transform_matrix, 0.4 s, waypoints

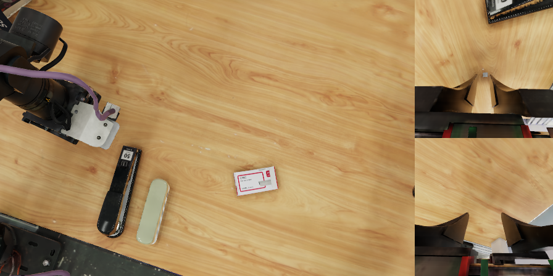R 310 -329 82, 30 16 -94, 47 -88 0, 82. L 237 269 23, -3 -34 -94, -99 10 -1, 31. Camera 155 -3 759, 16 6 -99, 32 -95 0
right matrix: 0.829 0.474 0.298 0.310 0.447 -0.881 0.156 -0.329 0.336 0.004 -0.942 0.082; gripper: 0.082
left matrix: -0.102 -0.994 -0.028 0.237 -0.934 0.105 -0.341 0.269 0.342 -0.009 -0.940 0.023; gripper: 0.031

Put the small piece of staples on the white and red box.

right matrix: 0.832 0.467 0.299 0.310 0.440 -0.884 0.156 -0.329 0.337 0.002 -0.941 0.082
left matrix: -0.106 -0.994 -0.036 0.233 -0.933 0.112 -0.342 0.269 0.344 -0.002 -0.939 0.018; gripper: 0.030
